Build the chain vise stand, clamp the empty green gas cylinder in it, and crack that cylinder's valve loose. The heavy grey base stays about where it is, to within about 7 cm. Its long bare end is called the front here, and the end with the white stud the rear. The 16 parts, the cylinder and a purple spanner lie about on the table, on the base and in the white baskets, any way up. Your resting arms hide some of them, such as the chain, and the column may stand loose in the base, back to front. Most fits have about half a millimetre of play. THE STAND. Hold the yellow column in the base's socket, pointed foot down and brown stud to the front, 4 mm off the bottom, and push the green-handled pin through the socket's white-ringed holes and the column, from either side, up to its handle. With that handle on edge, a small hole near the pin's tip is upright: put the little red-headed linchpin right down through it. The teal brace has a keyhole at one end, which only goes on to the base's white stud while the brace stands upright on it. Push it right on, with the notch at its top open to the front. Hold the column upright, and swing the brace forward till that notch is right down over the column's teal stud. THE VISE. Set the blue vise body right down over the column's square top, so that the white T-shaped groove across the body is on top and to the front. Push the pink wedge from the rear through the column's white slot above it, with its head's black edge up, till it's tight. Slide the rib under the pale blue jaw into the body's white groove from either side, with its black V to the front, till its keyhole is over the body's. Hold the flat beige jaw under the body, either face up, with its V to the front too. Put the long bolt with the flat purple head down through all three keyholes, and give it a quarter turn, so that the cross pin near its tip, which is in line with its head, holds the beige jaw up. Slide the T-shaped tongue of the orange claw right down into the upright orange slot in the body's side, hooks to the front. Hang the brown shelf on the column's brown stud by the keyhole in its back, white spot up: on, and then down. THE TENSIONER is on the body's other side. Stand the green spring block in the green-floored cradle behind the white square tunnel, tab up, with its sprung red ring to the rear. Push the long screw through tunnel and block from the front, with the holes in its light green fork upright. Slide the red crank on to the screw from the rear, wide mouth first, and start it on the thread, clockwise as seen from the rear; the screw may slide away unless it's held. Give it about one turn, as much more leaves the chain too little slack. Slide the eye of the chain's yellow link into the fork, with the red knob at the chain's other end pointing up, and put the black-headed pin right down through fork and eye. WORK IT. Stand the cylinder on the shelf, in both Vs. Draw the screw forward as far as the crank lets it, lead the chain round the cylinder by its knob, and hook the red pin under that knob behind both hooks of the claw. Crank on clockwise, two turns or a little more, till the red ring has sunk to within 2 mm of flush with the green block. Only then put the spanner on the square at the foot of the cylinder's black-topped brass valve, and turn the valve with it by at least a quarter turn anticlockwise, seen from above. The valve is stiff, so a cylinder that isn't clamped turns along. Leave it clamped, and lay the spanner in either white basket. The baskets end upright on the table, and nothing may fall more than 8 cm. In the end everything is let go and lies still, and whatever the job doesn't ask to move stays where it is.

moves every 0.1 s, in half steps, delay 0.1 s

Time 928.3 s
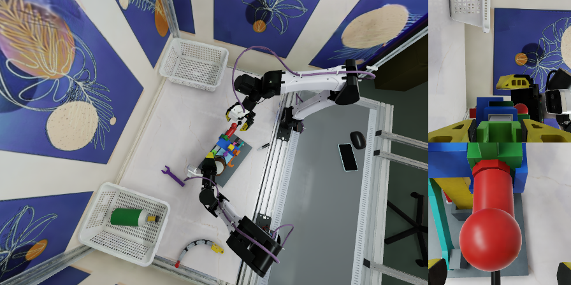C576 R521673311455568441424505564067 L494674279505501600497400501028

R543514535496502513500
R535512532497502516500
R522504524497500516500
R520504515497498516490
R514502512499498518490
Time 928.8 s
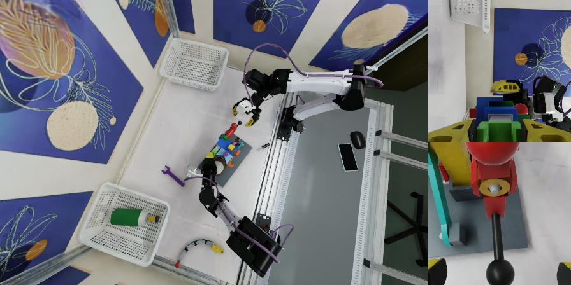C576 R528676318450565443427504569066 L494674279505501600497400501028

R512504514499498516494
R508500513501498516500
R501500508501496516500
R497504504502496514500
R498508502502496514500
